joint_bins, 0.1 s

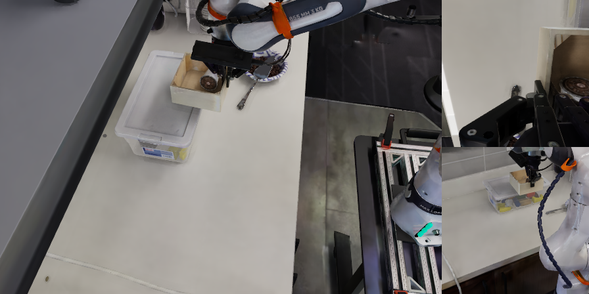R joints -22 4 4 -117 -2 122 79, 545 -165 194, 1 -1 -100, 100 -9 1, 6. Camera 434 612 972, 9 -59 -80, -99 -16 0

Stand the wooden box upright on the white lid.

129 135 128 137 127 126 128 1
